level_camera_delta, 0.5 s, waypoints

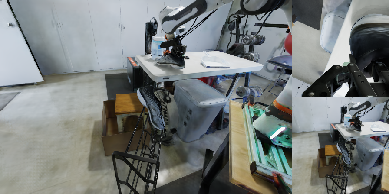R 289 257 954, 54 84 3, -55 33 77, 24. Camera 370, 2 55 83, 100 -4 0

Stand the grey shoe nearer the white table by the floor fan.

R500524498500500501476
